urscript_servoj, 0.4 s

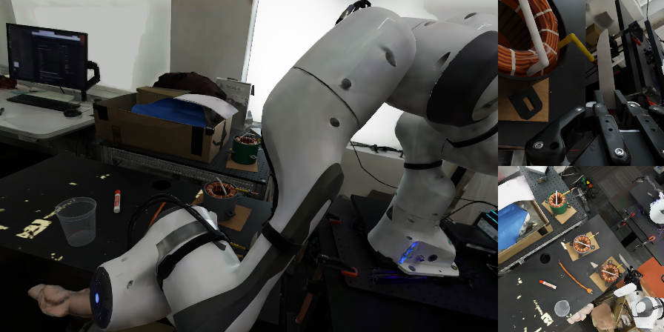R joints 42 54 -9 -91 -12 86 -74, 388 163 114, -51 -72 -47, -67 -1 74, 19. Camera 406 577 572, 6 -90 -44, -98 -14 16
servoj([0.7280, 0.9469, -0.1537, -1.5924, -0.2081, 1.5047, -1.2875])
rq_move(200)

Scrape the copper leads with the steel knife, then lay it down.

servoj([0.7489, 0.8969, -0.1413, -1.7188, -0.2070, 1.5959, -1.2396])
rq_move(255)
